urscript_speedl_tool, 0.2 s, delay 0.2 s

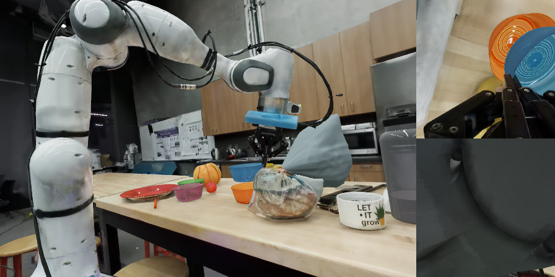R 173 78 726, -18 94 28, -89 -28 35, 2. Camera 195, 0 -3 100, 99 12 0

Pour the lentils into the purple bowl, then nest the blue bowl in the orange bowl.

speedl(in_tool([0.036, 0.004, -0.020, 0.15, -0.18, 0.64]), a=5)
rq_move(255)
